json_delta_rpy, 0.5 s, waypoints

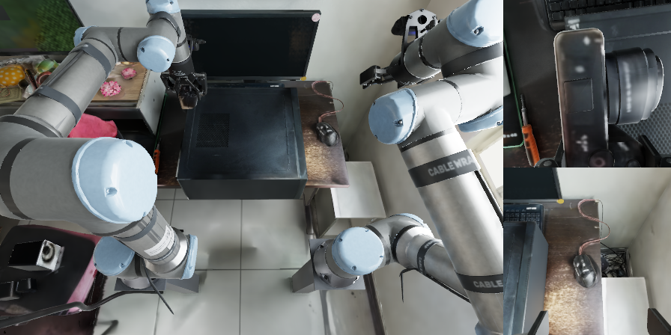R 379 -382 431, 49 -1 -87, -1 -100 1, 88. L 508 171 262, 0 0 -100, -9 -100 0, 67. Camera -143 -40 926, 49 0 -87, -1 -100 0

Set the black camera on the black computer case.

{"left": {"position": {"x": -35.3, "y": -79.2, "z": -42.1}, "rotation": {"roll": 0.0, "pitch": 0.0, "yaw": 7.7}, "grip": 0.31}}
